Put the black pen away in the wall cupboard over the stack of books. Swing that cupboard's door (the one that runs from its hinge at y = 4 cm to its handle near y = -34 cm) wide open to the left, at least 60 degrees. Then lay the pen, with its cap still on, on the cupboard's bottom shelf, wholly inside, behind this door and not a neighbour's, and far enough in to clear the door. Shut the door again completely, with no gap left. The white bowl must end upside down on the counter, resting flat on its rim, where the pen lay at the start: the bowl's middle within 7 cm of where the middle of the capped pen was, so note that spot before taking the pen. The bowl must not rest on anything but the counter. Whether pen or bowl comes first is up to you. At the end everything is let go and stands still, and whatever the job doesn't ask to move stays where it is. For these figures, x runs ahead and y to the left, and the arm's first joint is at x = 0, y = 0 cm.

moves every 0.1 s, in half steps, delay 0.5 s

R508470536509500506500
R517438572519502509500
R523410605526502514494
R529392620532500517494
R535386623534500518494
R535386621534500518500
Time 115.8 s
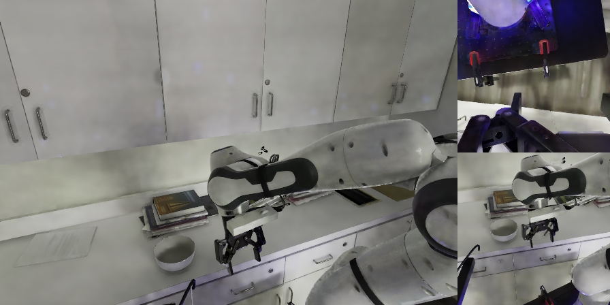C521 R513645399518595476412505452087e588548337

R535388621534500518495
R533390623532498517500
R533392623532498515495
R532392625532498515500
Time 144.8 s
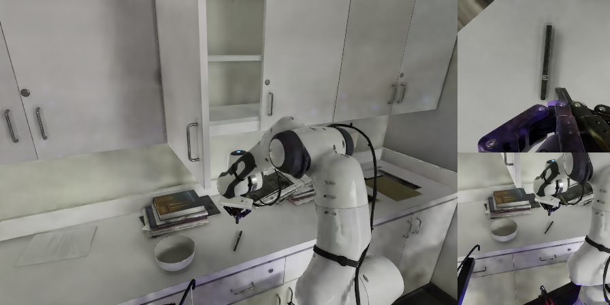C521 R512673506500599512402498520000e553555404

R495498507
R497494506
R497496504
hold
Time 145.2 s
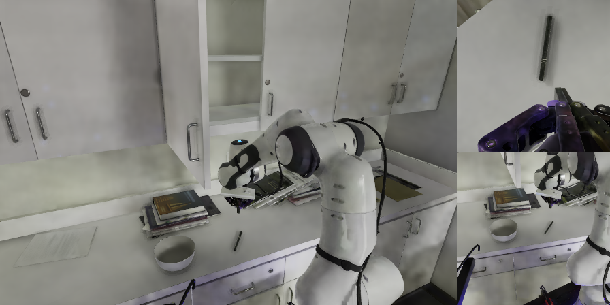C521 R512671506501599512402499518000e555552400

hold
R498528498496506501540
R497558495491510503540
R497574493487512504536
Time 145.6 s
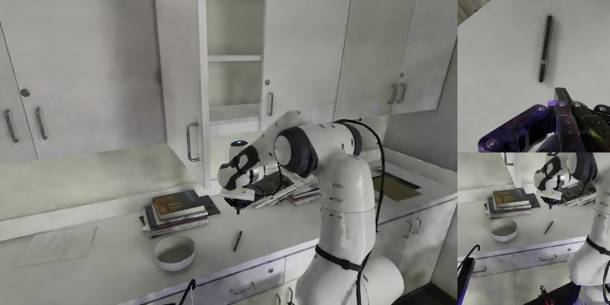C521 R512671507501599513402499518000e554553401

R495592495485514504540
R492592499487514504540
R491586503487514504540
R491562507491512503532
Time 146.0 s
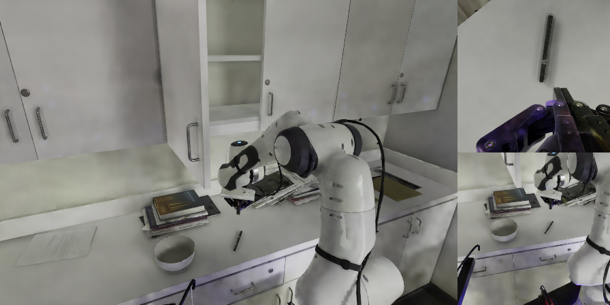C521 R513672506501599511402499520013e554553402

R492550509496510501527
R492542509500508502517
R493538507500508502508
R493536505500508502500
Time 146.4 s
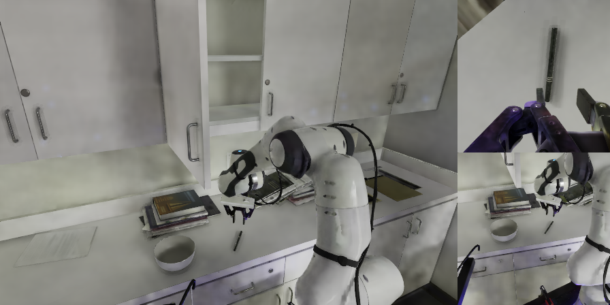C521 R513687504500600502403500524056e552558408

R495532505500508502500
R495528505502506502500
R495526505502506502500
R495524503500506502500
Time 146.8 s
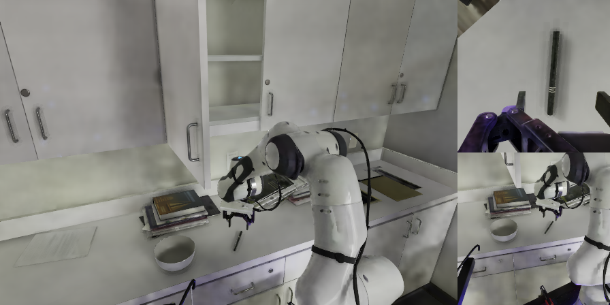C521 R513693504500600501403500526078e551561413

R495524503500506502500
R495520503500506502500
R495514503502506502500
R495510503
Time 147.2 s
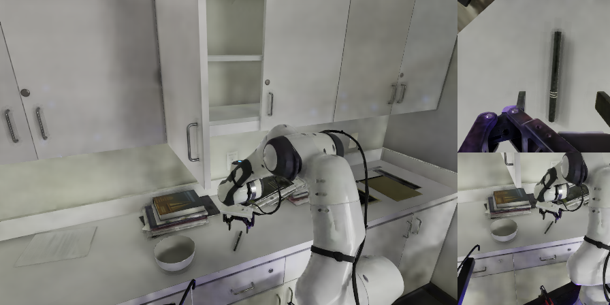C521 R513696505500600501403500526078e550563414

R495506503
R496504501
R496504501
R496504501
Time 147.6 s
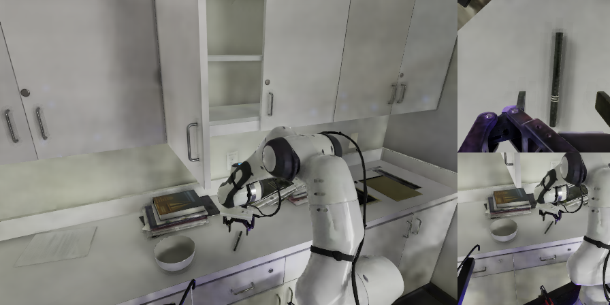C521 R513699505500600500404500526078e550564415

R498504500
hold
hold
hold
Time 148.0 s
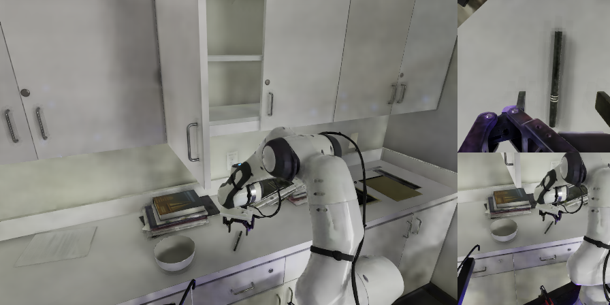C521 R512699505499600501404499527078e550564416

hold
hold
R498504498500500500485
R499510496500500500485
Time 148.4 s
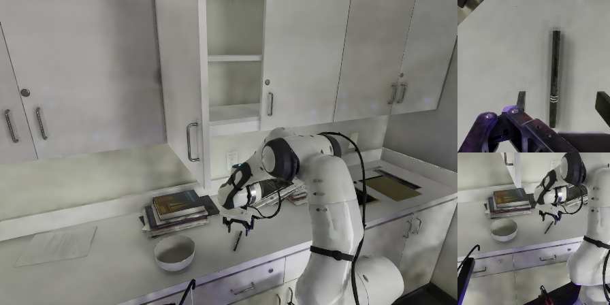C521 R512699505499600501404499529078e550564416

R497512495500500500489
R497516495500500500485
R497520493500500500486
R497516493500498500486
R497518493500498500480
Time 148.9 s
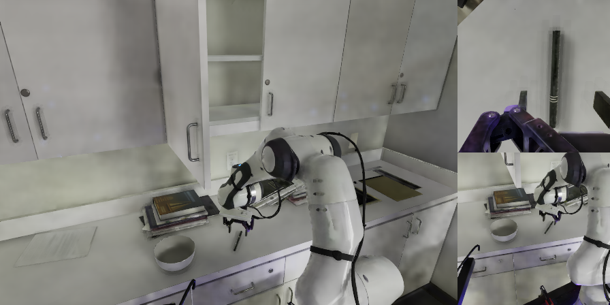C521 R512700505499600501404499529064e550565416

R495518491500498498486
R495516491500498498489
R497516493
R501518496
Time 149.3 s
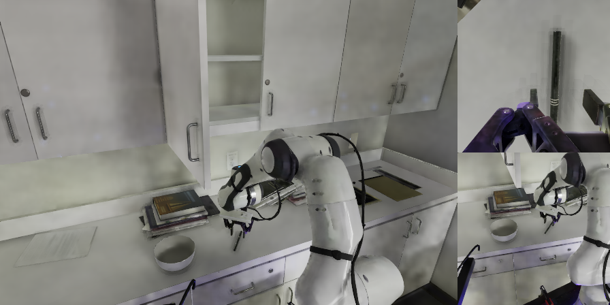C521 R512702505499600501404498529048e549566417

R503514496
R503516496
R502518498
R502514498
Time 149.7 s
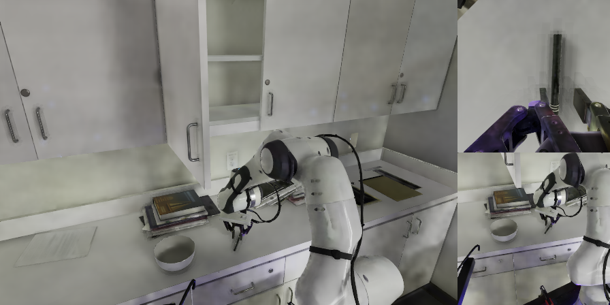C521 R511705504499600501404498529034e549567418

R502514498
R504516501
R504518501
R504524501
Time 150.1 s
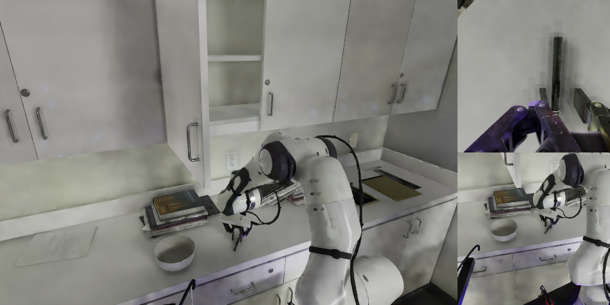C521 R511707504498600501404498529034e548568419

R504530501
R500500500500500500500
hold
hold
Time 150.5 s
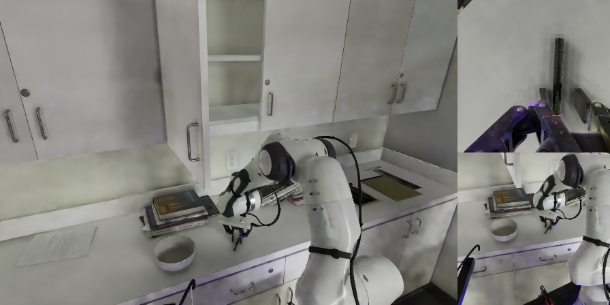C521 R511708504498600501404498529035e548568419

hold
R502500498498498498500
R506500499
R506500499498498498465
R506500499498498498465
R507500497498498498469
R505502497496498497479
R505502497496498497489
R505502497496498497490
R505502497496498497490
R505502497498498498490
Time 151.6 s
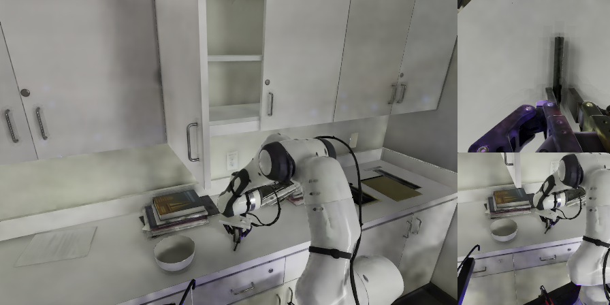C521 R511708504498600501404498529010e548568419

R504502499
R502500498
hold
hold
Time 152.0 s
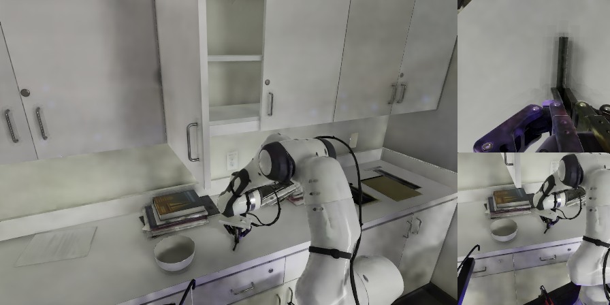C521 R511708504499600500404499529009e548568419

R502456500
R502410500
R505368505506494499490
R507336509514490498490
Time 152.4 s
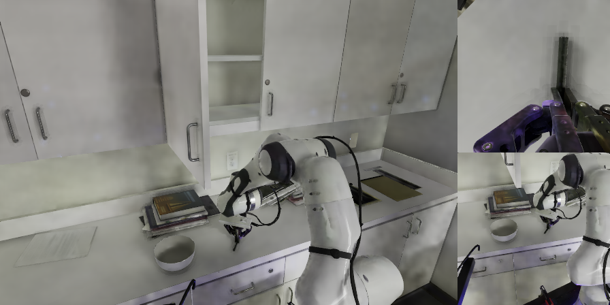C521 R512708504499600500404499529009e548568419

R511322506521486497490
R516324501523484498490
R519332493523482498490
R522336491523480498490
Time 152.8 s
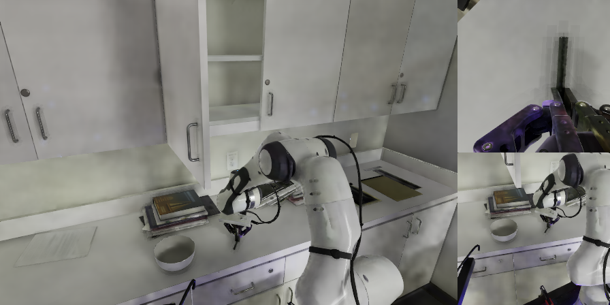C521 R512699505500600500404500527009e549564415

R521340493525480498490
R521340493525480498490
R519342495525482498490
R519342497527482498490
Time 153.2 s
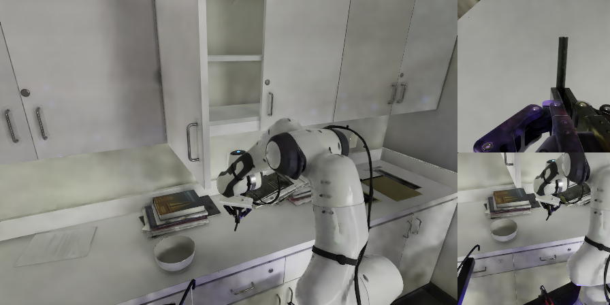C521 R512678509501600510402499521009e552557406

R516344501527482498490
R516346503527480498490
R513348504526480500490
R511346510528480501490
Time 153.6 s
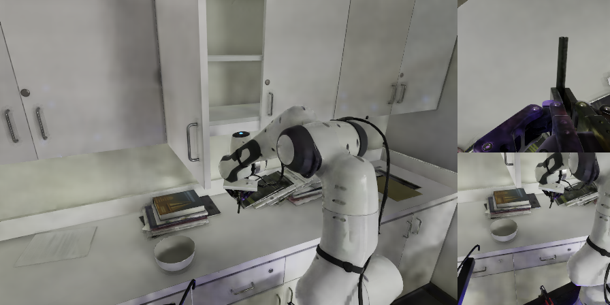C521 R515652512501597523401498510009e557549393

R508346515528480501490
R506344523530482503490
R503344529532482503490
R501346533532480505490
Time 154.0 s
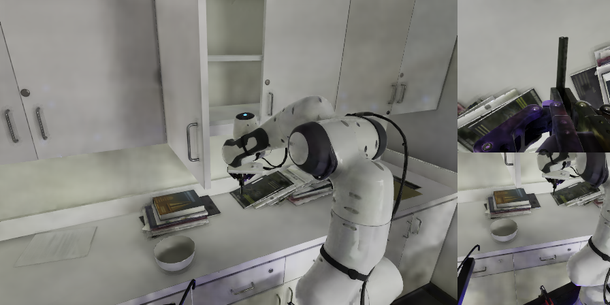C521 R516632515499594534400498502009e560545385

R496346536534480505490
R491346541533480507490
R489346543535480510490
R487344544535480510490
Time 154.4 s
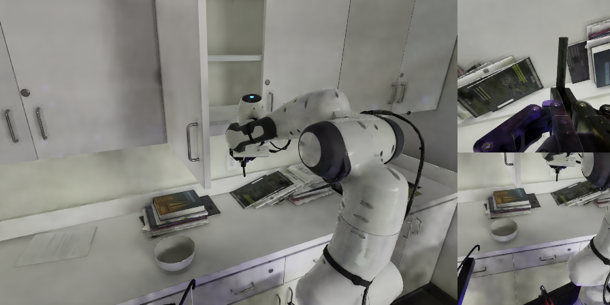C521 R518608519495588548400499492009e564543377

R488344547535478510490
R488342547535478510490
R488342549537480510490
R488342551537480510490
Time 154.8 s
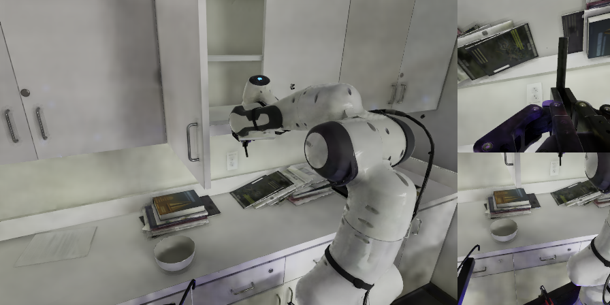C521 R519586525489580559402499483009e565543374

R485386540527486508490
R487430530519490505490
R486466524512494504490
R485482518510496504490
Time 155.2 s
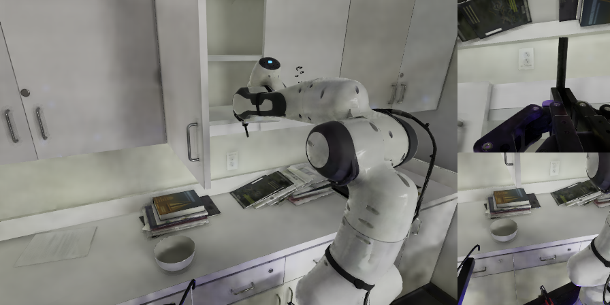C521 R519567530481571568403499474009e566543374

R487484516507498505490
R490482513509498506490
R492484509508498503490
R497490504
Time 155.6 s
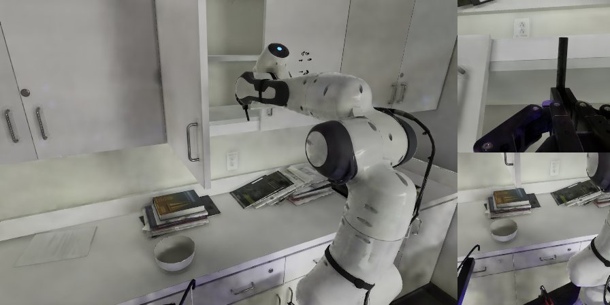C521 R518555533477565572405500469009e566543375

R498494502
hold
hold
hold
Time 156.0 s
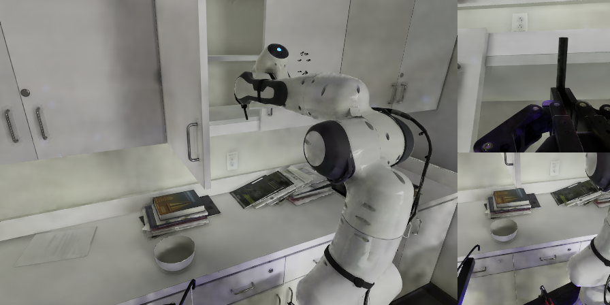C521 R517554535475562574405500468009e565543376

hold
R490504527
R477504553
R472506570
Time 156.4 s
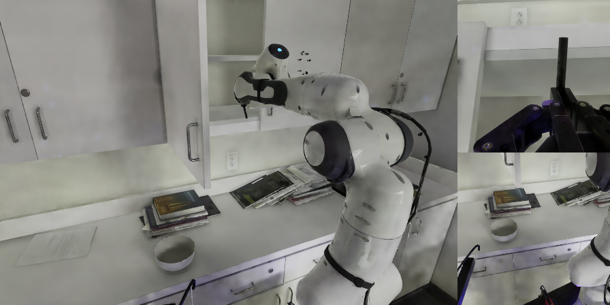C521 R517553535474561575405500468009e565543378

R465506588
R462506595
R465504592
R465504592
R464506593
R470504582
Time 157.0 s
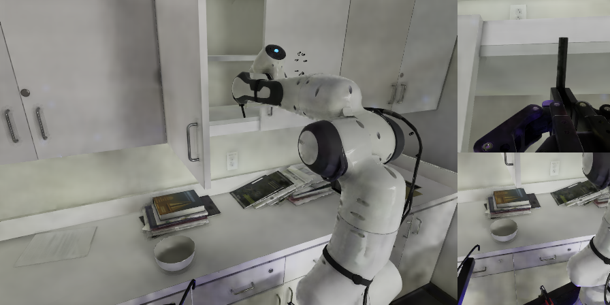C521 R513554544474561575405500468009e562545385

R475512581
R479522580
R487530567
R493534558
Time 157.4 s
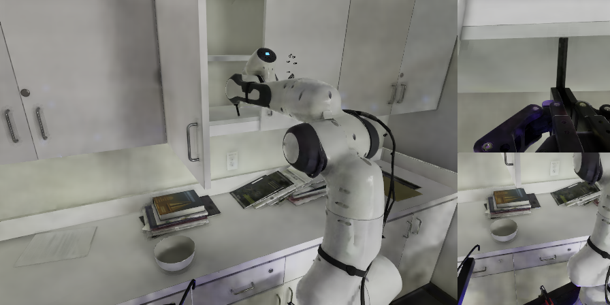C521 R508555555474560575405500467009e557550396

R499536544
R502538535494502499490
R504546527494502499490
R504552523492502499490
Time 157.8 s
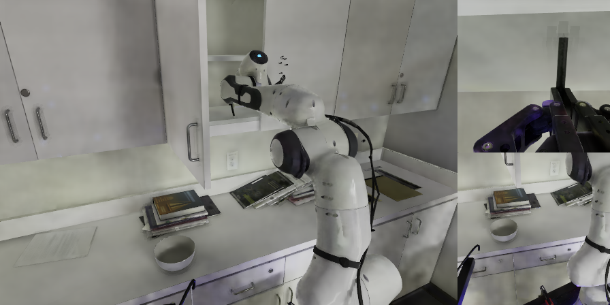C521 R503558566474560575406500467009e553558408

R507554517494502501490
R510552516494502501490
R511542510
R511534506
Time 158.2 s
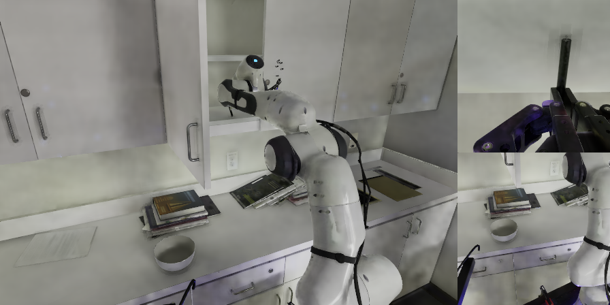C521 R501562571474560576406501467009e551562414

R512526502496502499517
R512520500496502499517
R512518500496502499516
R512514498498502500507
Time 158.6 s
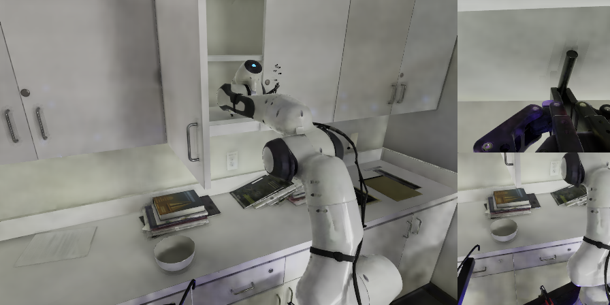C521 R501566573474560575406500467009e550564415

R512510498
R512508498
R509504495
R505500495
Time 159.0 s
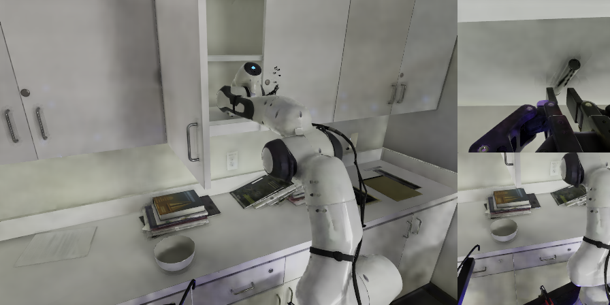C521 R500568573474561575406500467026e550564416

R501498492
R501498492
R499498494
R513472460
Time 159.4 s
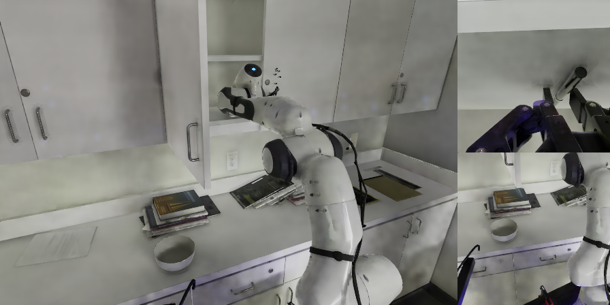C521 R502570574475561575405500468026e550564416

R525446423
R532436404
R534438392
R532450392
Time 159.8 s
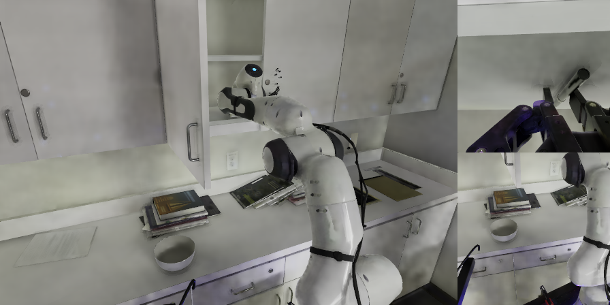C521 R502569573475562575405500468026e551563414

R522476416
R521488418494504499500
R521494418494506499500
R523490410494508501500
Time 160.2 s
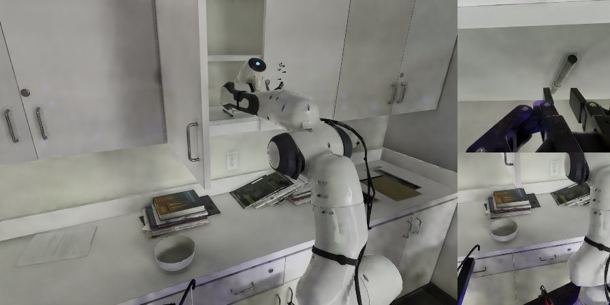C521 R506559562474560575405500468026e554555405

R520490428496506501500
R521490422496508501505
R524492417496508501505
R525494409496510501500
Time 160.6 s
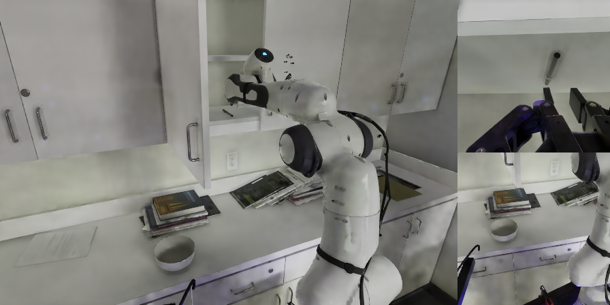C521 R509555550475562575405501468026e559548393

R520494424496508501500
R521492420495510503500
R523492419495510503500
R525492409493510503500
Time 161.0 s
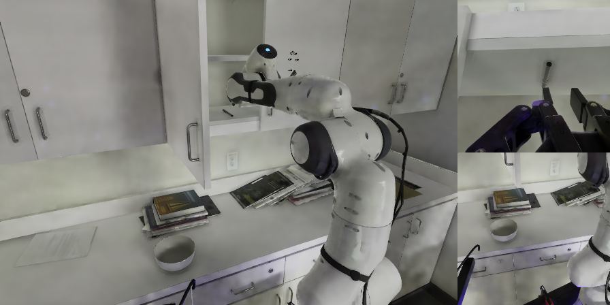C521 R511553539477563574405501469031e562544382

R522492427494510501500
R525490423494510501506
R525490419494510501506
R529488411493512503500
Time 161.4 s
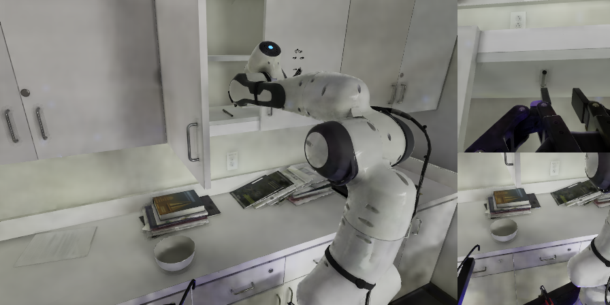C521 R513552529478563575404501471031e566542372

R526490429493512503500
R530488426494512501500
R533486422494512501500
R534484414494512501500
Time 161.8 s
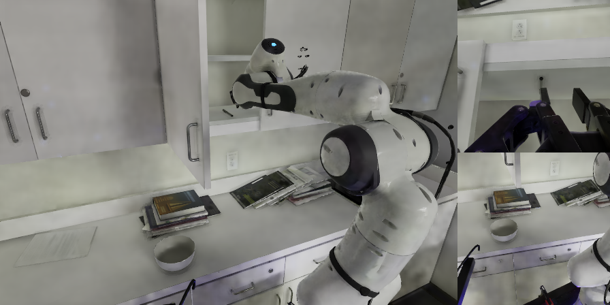C521 R515551515480564574404501474037e571542361

R531484432496512501500
R532484430496512501505
R532484426496514501505
R534482418496514501500
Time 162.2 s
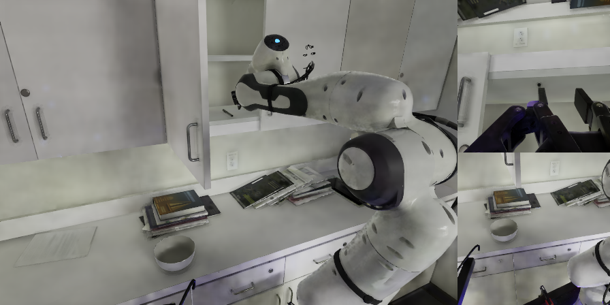C521 R517550505482565574403501475037e574543352

R529482434495512503500
R532480430495512503500
R534480427495514503500
R534478418495514503500
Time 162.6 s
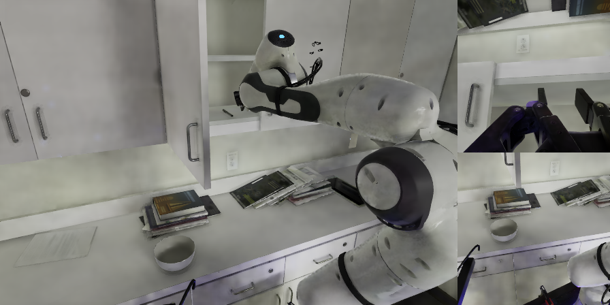C521 R519549492484566573402501478042e577545341

R529478434496512501500
R530476430496512501505
R532476428496514501505
R534476418495514503500
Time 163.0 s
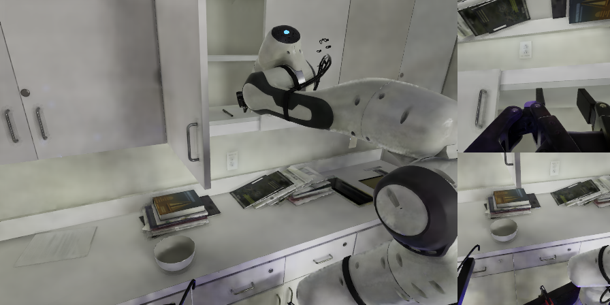C521 R521548482486567573402501480042e580548333

R529476436497514504500
R529476432497512504500
R528476426497512504500
R529474422495512503500
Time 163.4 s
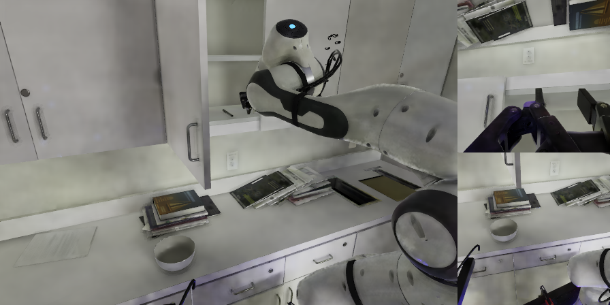C521 R524547470488568572402501483047e582552325

R525474433495512503500
R522474439497512504505
R519476448497510506505
R517478456497510506500
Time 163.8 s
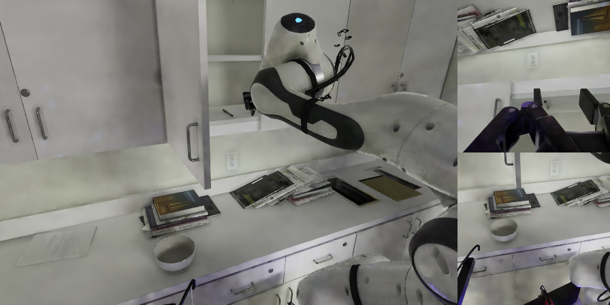C521 R527546459491569572401501486047e585557318

R516478462495508505500
R513478468495508505500
R510478473495508505500
R508478477497506506500
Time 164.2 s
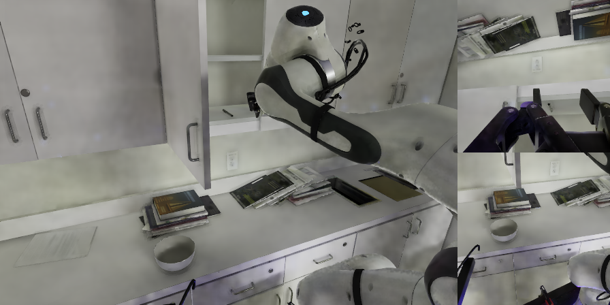C521 R529544447493569572401502489052e586562312

R507476479497506508500
R507476479497506508500
R507478479495506507500
R505478483495506507500
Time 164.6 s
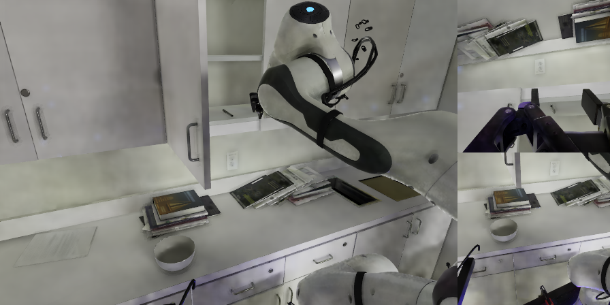C521 R531544443495570572401503490052e587564309

R504478488497506508500
R501478494497504508500
R501478496497504508500
R500480498495504507500
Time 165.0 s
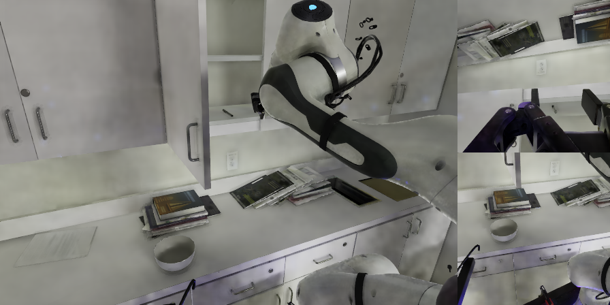C521 R532544440496570572400503491052e587566308

R500480498495504507500
R500480498497504506500
R500480502
R499486504
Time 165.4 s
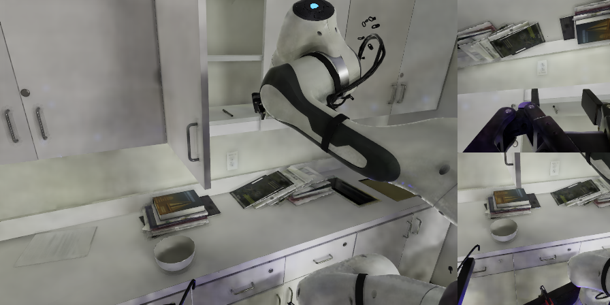C521 R532543439496570572400503492052e588566307

R497494506
R497498506
R499502504
hold
